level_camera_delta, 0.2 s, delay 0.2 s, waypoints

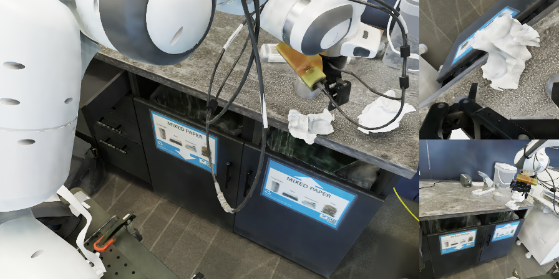R 277 596 643, 12 99 10, -39 -5 92, 87. Camera 726, 0 76 65, 100 0 0

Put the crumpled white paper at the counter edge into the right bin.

R519563512499512504501
